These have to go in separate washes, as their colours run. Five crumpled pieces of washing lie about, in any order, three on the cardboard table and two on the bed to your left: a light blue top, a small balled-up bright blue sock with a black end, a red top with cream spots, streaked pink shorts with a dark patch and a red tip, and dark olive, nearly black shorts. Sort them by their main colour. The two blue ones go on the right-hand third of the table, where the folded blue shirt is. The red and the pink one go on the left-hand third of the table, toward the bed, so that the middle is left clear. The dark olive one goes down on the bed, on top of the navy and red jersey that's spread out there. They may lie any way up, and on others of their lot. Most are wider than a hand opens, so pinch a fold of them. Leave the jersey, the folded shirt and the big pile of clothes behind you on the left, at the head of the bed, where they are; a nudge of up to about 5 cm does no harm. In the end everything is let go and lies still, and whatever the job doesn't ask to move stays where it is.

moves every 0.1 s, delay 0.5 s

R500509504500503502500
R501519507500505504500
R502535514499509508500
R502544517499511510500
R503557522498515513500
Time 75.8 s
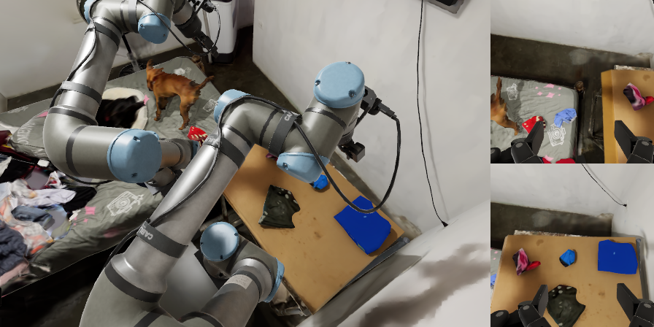C556 R562632353536588530563501422087 L467632466538587531563500423087

R503563524497517513500
R503568526496519514500
R503567526496519513500
R503567526496520513500
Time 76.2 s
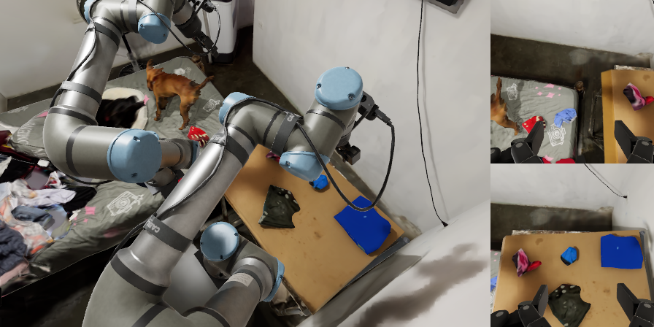C556 R563642357531591526555506416087 L467632466538587531563500423087

R503568526495520513500
R502567525494519512500
R502565524494518511500
R502556521494516509500
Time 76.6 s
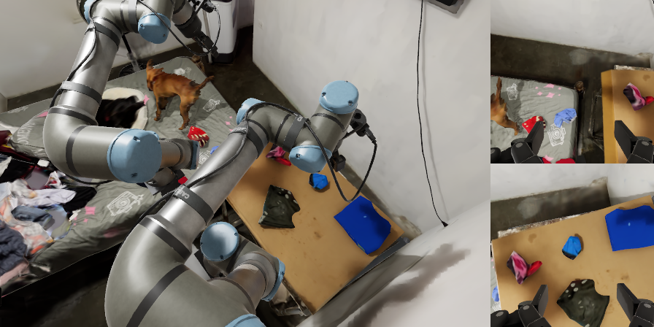C556 R564666366520597517533510406087 L467632466538587531563500423087

R502548518495514508500
R502533513496510505500
R501524510497508503500
R501511506498504501500
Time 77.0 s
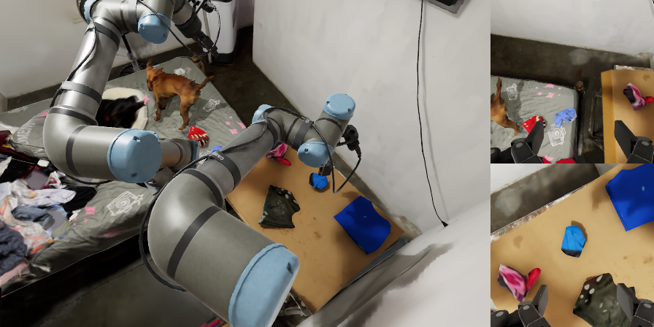C556 R565690375508599507507506400087 L467632466538587531563500423087

R500505503
hold
hold
hold
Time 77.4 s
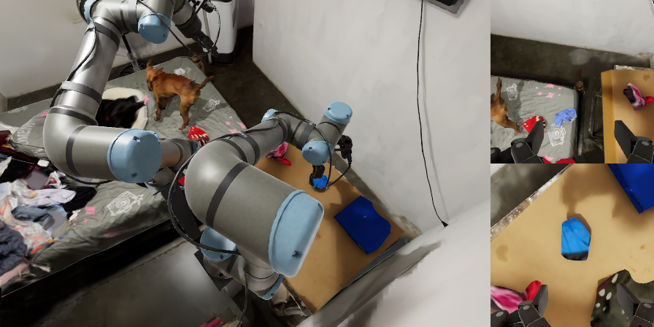C556 R566705380501600500492500400087 L467632466538587531563500423087

R507506500
R514513500
R526522500
R531527500501501500500
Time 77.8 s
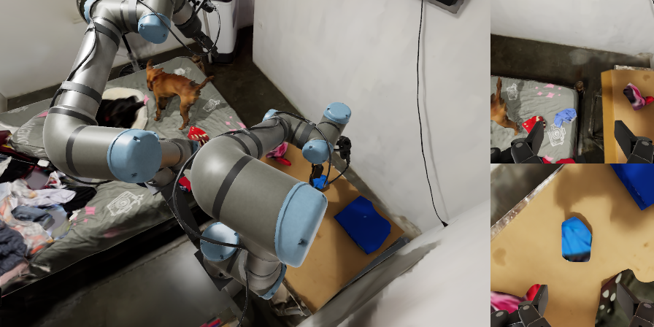C556 R566706381500600500491500400087 L467632466538587531563500423087

R529531500
R522532500
R513532501
R507532500
R501530500
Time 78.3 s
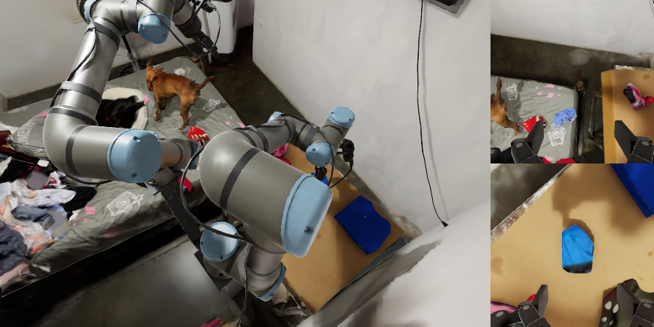C556 R573713380500600500491500400087 L467632466538587531563500423087

R500527500
R500521500
R500516500
R500509500
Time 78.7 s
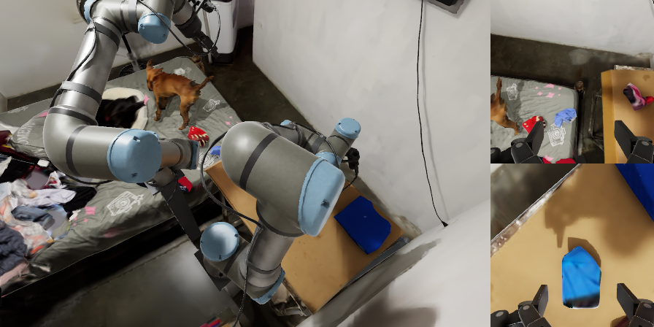C556 R579724381500600500490500400087 L467632466538587531563500423087

R500504500
R500501500500500500460
R500501499500500500460
R500501499500500500460
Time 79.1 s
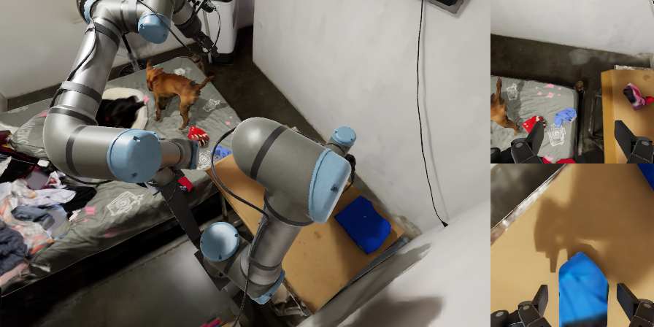C556 R580732381500600500490500400087 L467632466538587531563500423087

R500500500500500500460
R500500500499501500460
R500500500499501500460
R500500500500500500460
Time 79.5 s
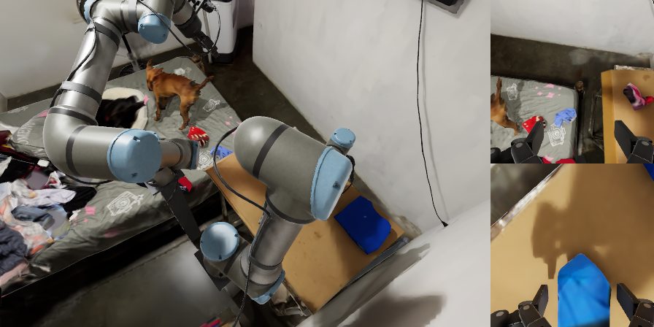C556 R580733381500600500490500400070 L467632466538587531563500423087

R500500500500500500460
hold
hold
hold
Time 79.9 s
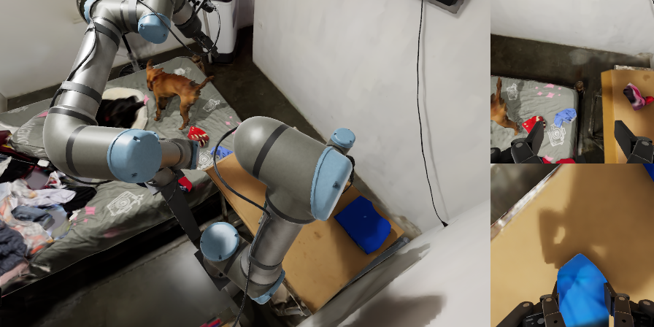C556 R580733380500600500489500401054 L467632466538587531563500423087

hold
hold
hold
hold
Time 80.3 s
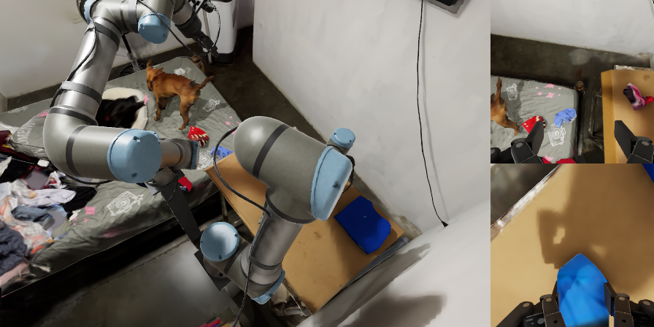C556 R580733380500600500489500401054 L467632466538587531563500423087

hold
R500489500
R500479500
R498462493
R495454485
R488462461
R482477443
R477492429
R477496429
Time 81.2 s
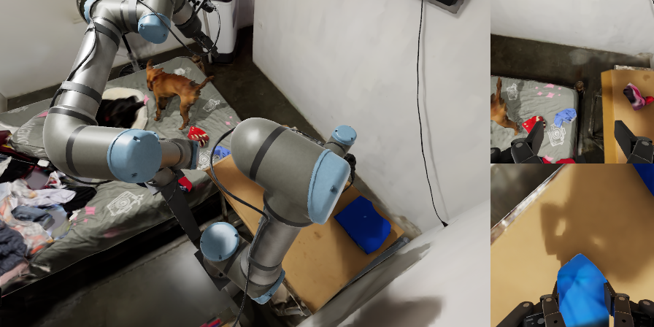C556 R579727380500600499489499401054 L467632466538587531563500423087

R477499428
R477499428
R477499428
R477500428
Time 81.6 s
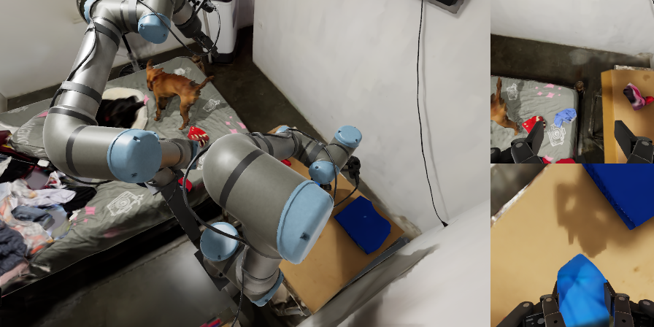C556 R573717362500600499489499401053 L467632466538587531563500423087

R477500428
R476500429
R479507436
R481514443
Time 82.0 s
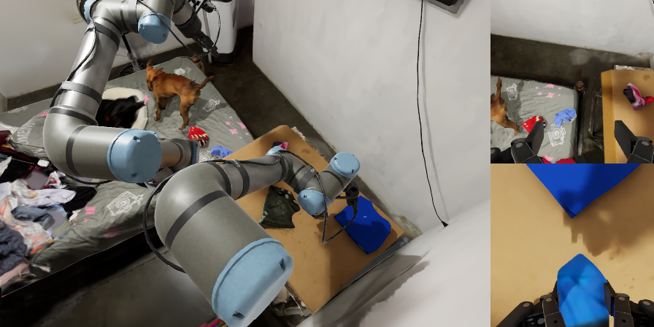C556 R564717336500600500489500401053 L467632466538587531563500423087

R488523463
R493527479
R498526494
R499522497
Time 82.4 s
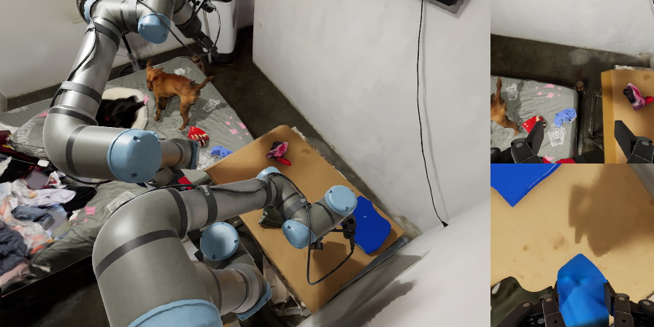C556 R556717310500600500489500401053 L467632466538587531563500423087

R500517500
R500517500
R500511500
R500505499
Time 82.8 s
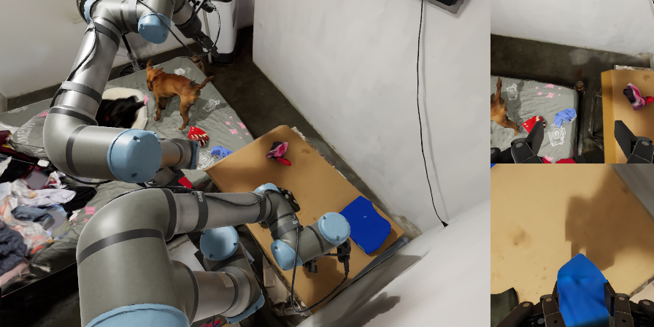C556 R552726300500600500489500401053 L467632466538587531563500423087

R500499499500500500522
R499498499500500500522
R500498500500500500522
R501499500501500500517
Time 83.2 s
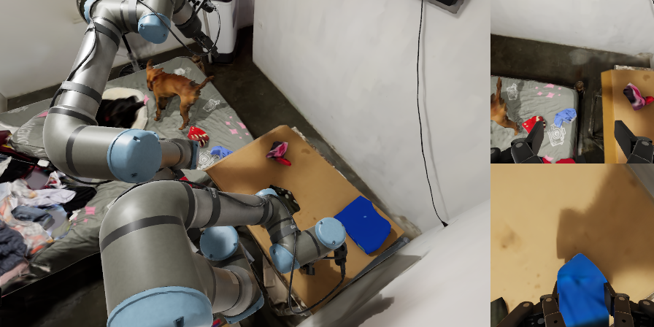C556 R552732300500600500489500401053 L467632466538587531563500423087

hold
hold
hold
hold
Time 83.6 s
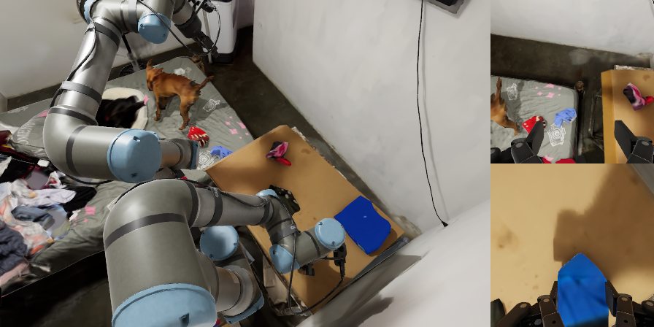C556 R552732300500600500489500401071 L467632466538587531563500423087

R500488501 L495509501499500501500
R500477500 L491517503498499502500
R500458501 L483531505496498504492
R501449500 L479538506494498505492
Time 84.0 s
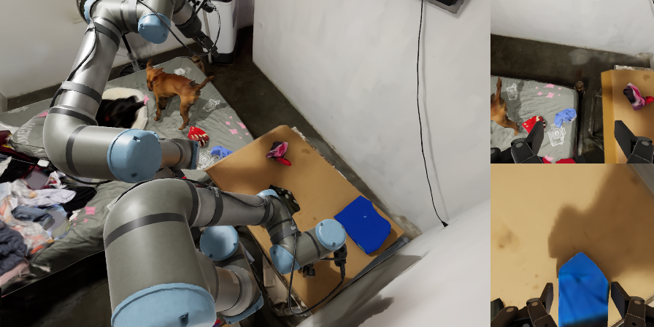C556 R552732300500600500489500401075 L467632466538587531563500423087

R509435505 L472551508492498507485
R516431509 L469557509492497508492
R529432517 L467561510492497508485
R537439522 L467561509492497508492
R544444526 L467562509491497508485
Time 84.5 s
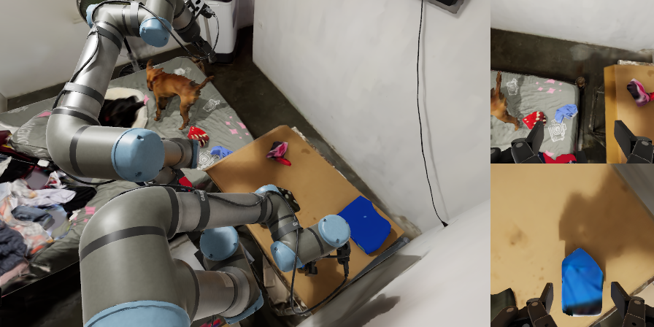C556 R552719300500600500489500401075 L462642468534590528565499424079

R545445527 L466562509492496509493
R546446527500500500505 L466562510492496508486
R546446527500500500505 L466561510492497508492
R546446527500500500507 L468560509492497508486
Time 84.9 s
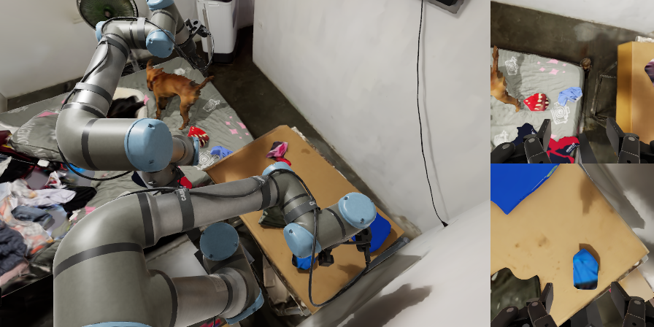C556 R562694305500600500489500401075 L450663471524595519568498426064

R546445527 L468558508492497509492
R546446527 L473550507494497507489
R546447527 L476542507495498506495
R546447527 L484530505496498504494
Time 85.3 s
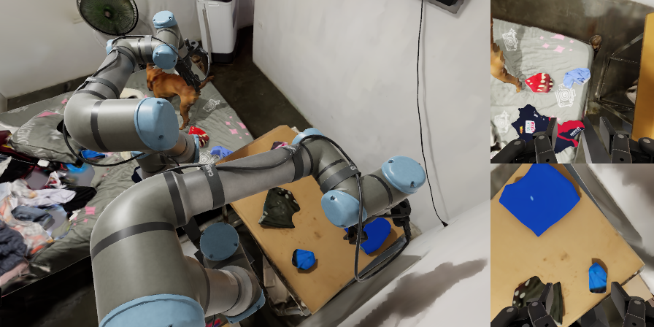C556 R579674315501600501489501401080 L438686475513599510571498430049

R546448526 L488523503497499504500
R540454523 L494511501
R535461520 L497505500
R524473514499500501505
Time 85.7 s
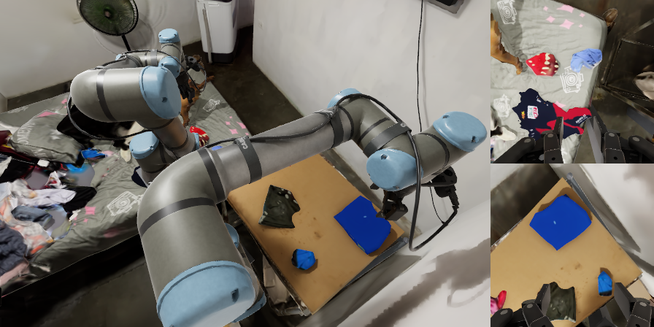C556 R596653325501600501489501401082 L427704478503600503574499432038

R518481510499500501505
R508492505500500501505
R504497502
hold
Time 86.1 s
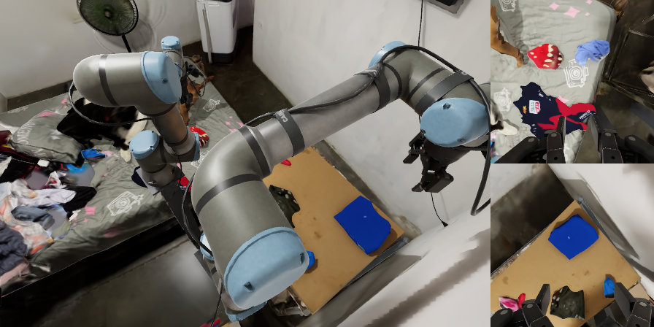C556 R611635333501600501489501401082 L424710479500600500574500433036

hold
hold
hold
hold
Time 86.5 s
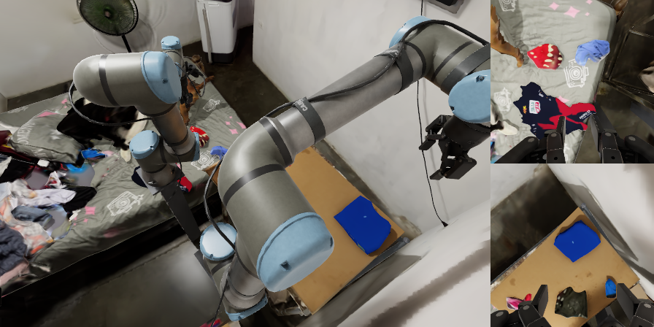C556 R616630336500600500489500401087 L424710479500600500574500433036

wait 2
L505509499500496500500
L511519499500492500500
L520534499500485500500
L525543499500482500500
L531555497500477500500
L534561497500474499500
L537565497500472499500
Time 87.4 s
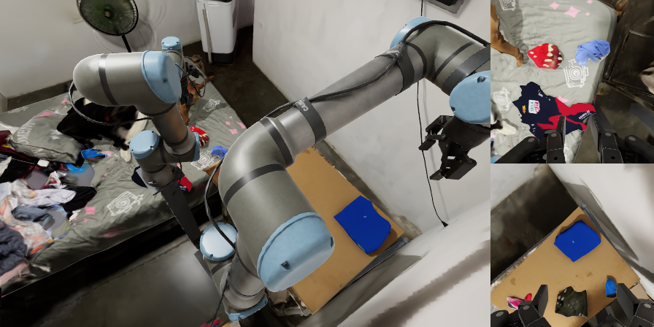C556 R616630336500600500489500401087 L426713478500600500577500436036

L537565497500472500500
L537566496500473500500
L537566496499472500500
L537566496499472500500
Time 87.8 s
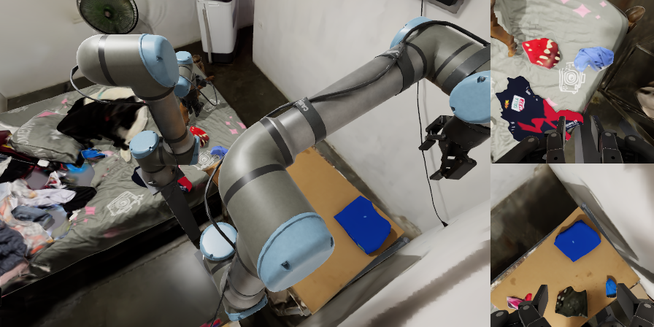C556 R616630336500600500489500401087 L436732477500600500592500460036

L538565498500472500500
L537565497500473500500
L536564497500473500500
L531555497500477500500
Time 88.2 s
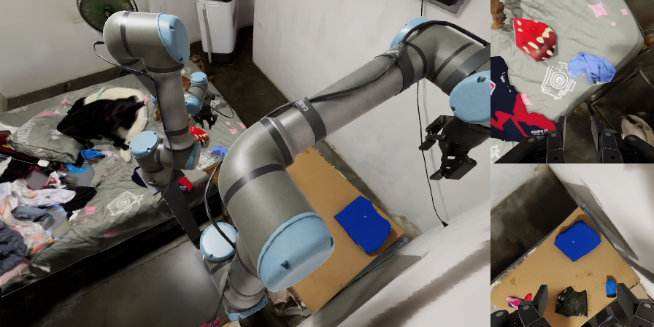C556 R616630336500600500489500401087 L450756476500600500600500494036

L527547498500480500500
L520533499500486500500
L515525499500489500500
L507512500501495500500
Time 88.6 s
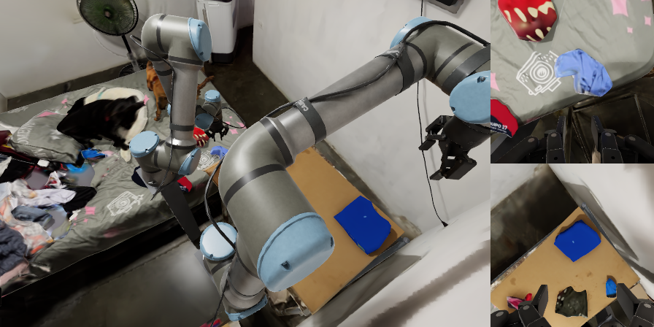C556 R616630336500600500489500401087 L463780475500600499596500529036

L503506500
hold
hold
hold
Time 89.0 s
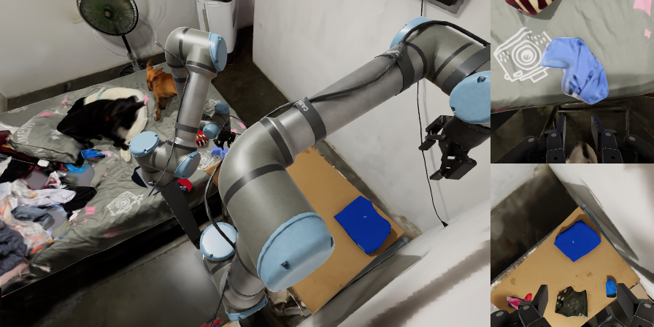C556 R616630336500600500489500401087 L470793474500600499588501547036

hold
L505509502
L508517504
L514531507
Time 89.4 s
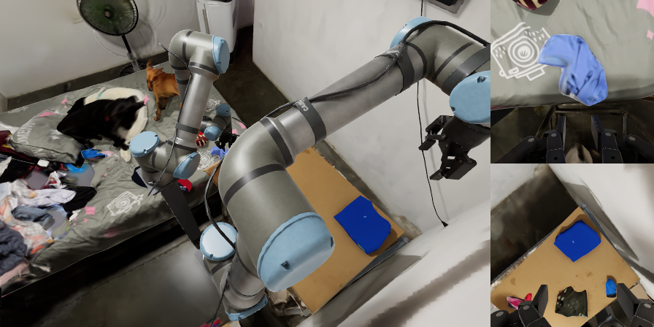C556 R616630336500600500489500401087 L472795474500600500587500550036

L517539508
L517544507
L514542506
L508535503
L505531502
L502522500
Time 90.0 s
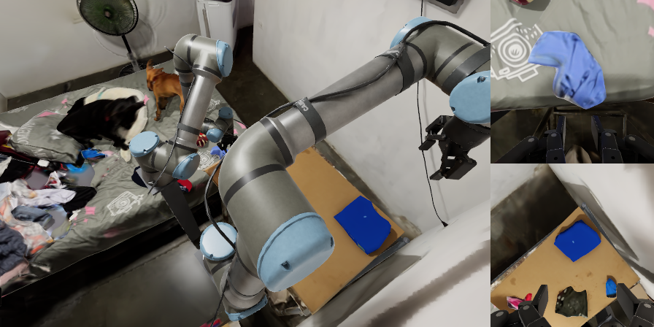C556 R616630336500600500489500401087 L476804476500600500587500550036

L501517501
L501512500
L500512500
L500507500
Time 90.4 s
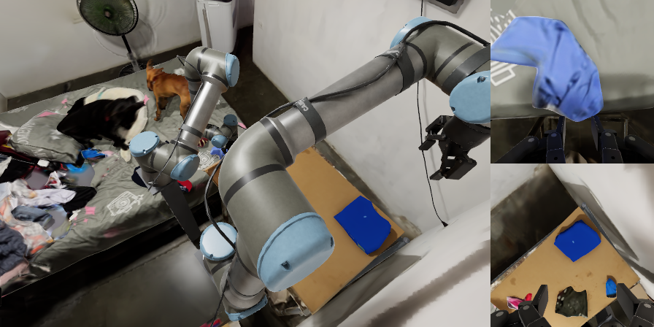C556 R616630336500600500489500401087 L479818478499600500587500550036

L500503500
L501500501499499499463
L501500501499499499463
L500500501500499500464
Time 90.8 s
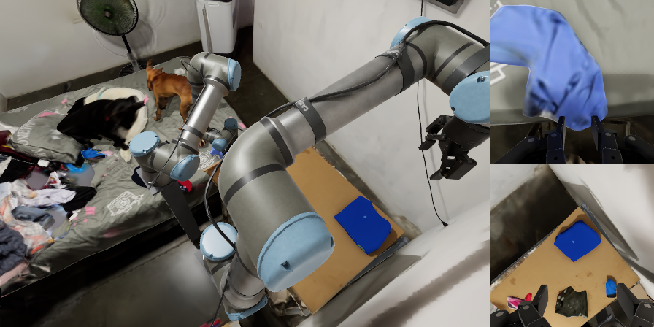C556 R616630336500600500489500401087 L480824478499600500587500550036

L500500501501500500482
L500500501500500500491
L500500499499500500491
L500500499499500500490
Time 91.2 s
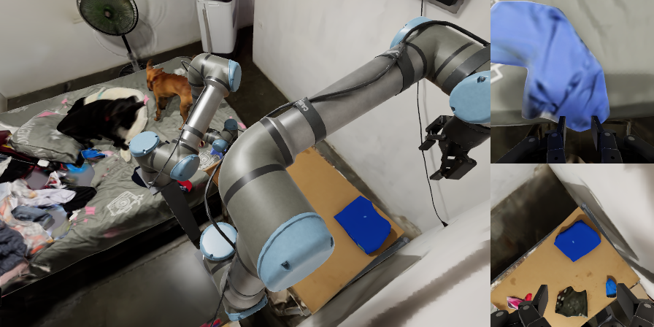C556 R616630336500600500489500401087 L480825478500600499586500551018

hold
hold
hold
hold
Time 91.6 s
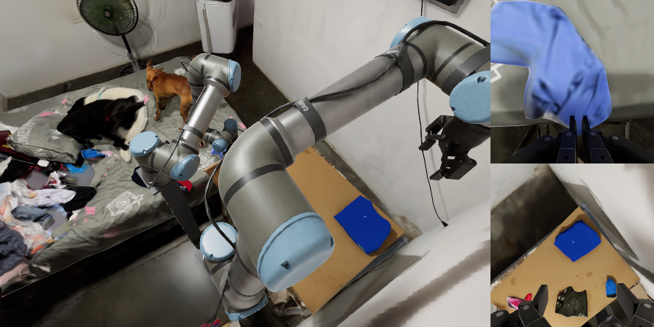C556 R616630336500600500489500401087 L480825478500600499586500551009

hold
hold
hold
hold
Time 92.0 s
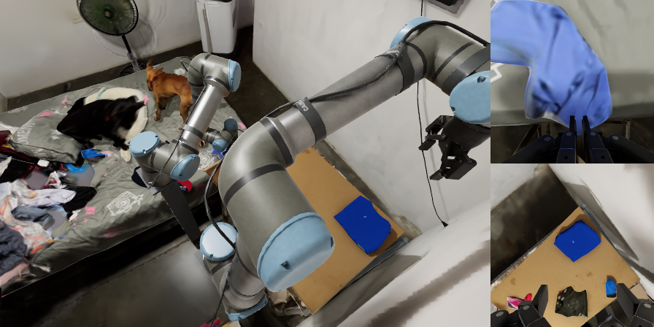C556 R616630336500600500489500401087 L480824478500600499586500551009

L500489500
L500478500
L500459500
L500449500
L500432501
L500423501
L499415502
L499414502
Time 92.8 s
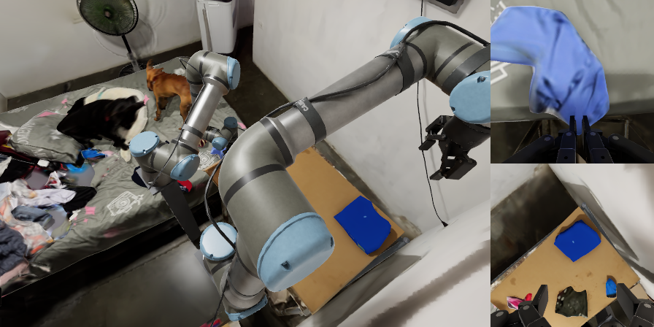C556 R616630336500600500489500401087 L480818478500600499586500551009

L498414503
L498414504501501500490
L497414505
L497413505501502500490
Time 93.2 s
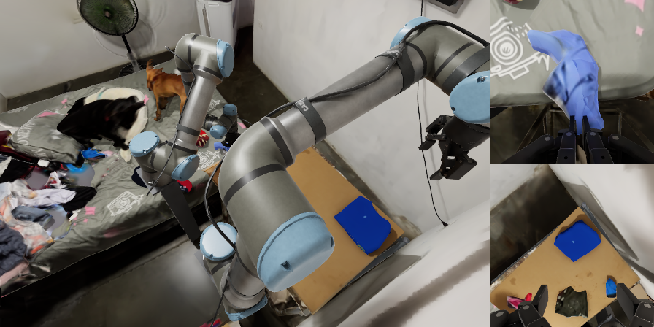C556 R616630336500600500489500401087 L480790478500600499586500551009

L497414506
L497413507500502500490
L496414507
L496414507
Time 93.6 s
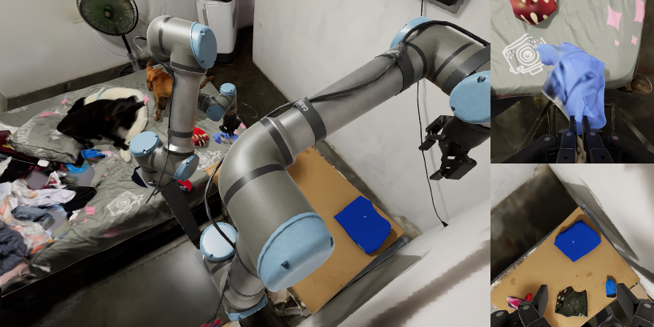C556 R616630336500600500489500401087 L479759479500600500587500550009

L497414505500501500490
L498414504500502500490
L504416494
L510418484501502500490
